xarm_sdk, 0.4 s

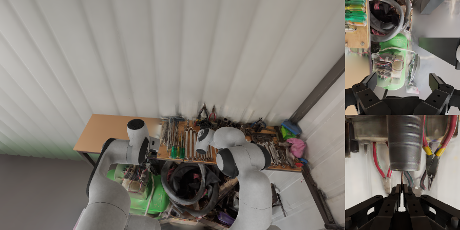R 784 -144 148, 97 -19 -13, 19 98 -2, 5. L 327 249 304, 0 -1 -100, -100 -1 0, 85. Camera -63 76 1146, 66 5 -75, 8 -100 1
right.set_servo_cartesian([783.6, -143.8, 147.7, -173.3, 82.2, 175.7])
right.set_gripper_position(48)
left.set_servo_cartesian([327.0, 249.2, 303.8, 179.9, -0.4, -89.3])
left.set_gripper_position(850)

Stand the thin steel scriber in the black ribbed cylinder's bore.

right.set_servo_cartesian([792.8, -137.7, 126.6, -179.1, 83.7, 170.9])
right.set_gripper_position(0)
